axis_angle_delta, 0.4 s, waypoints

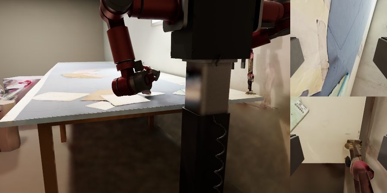R 298 -434 169, -3 -3 -100, 3 -100 3, 78. L 459 106 50, 74 -48 -46, 39 -26 89, 77. Camera -811 572 273, 92 -32 -21, -32 -95 0

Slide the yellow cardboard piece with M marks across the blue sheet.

right gripper: 7.8
left position: -2.1 -0.6 -0.2; rotation: -0.13 0.75 -0.65 0.7; gripper: 7.8
